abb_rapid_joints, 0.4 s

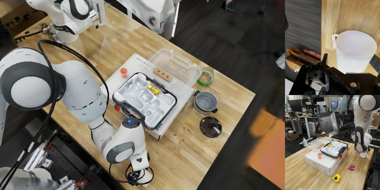R joints 12 50 -38 -138 -3 170 65, 306 -323 44, -32 -40 -86, 92 9 -39, 89. Camera 269 -351 1001, 36 28 -89, 62 -78 1
MoveAbsJ [11.7,49.8,-37.8,-138.3,-3.0,169.6,64.8], vmax, fine, tool0;
g_MoveTo 88.9;

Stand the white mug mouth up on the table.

MoveAbsJ [-15.1,41.9,-21.3,-126.8,1.8,149.2,48.3], vmax, fine, tool0;
g_MoveTo 89.4;
